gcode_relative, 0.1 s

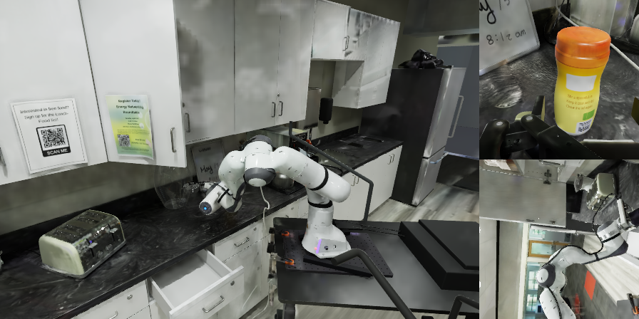R 493 -388 131, -17 -96 -24, -99 17 1, 88. Camera 302 1081 883, 6 -94 -33, -100 -7 0

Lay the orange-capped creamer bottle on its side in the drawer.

G91 G1 X-0.1 Y0.5 Z0.0
